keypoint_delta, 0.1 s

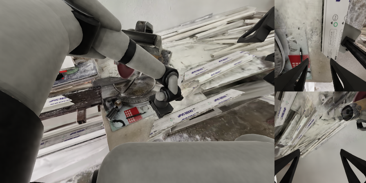R 306 114 265, -2 63 78, -87 -39 29, 89. L 99 447 286, -1 100 6, 40 5 -91, 49. Base. Camera 468, -1 72 70, 100 1 0

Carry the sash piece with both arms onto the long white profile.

L500500500502500496498500504 B501491499
